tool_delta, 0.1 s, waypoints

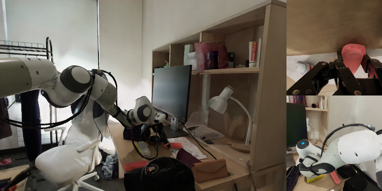R 161 414 863, 52 85 -1, 2 0 100, 36. Camera 432, 0 12 99, 100 -1 0

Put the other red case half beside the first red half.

R481496459500499500464
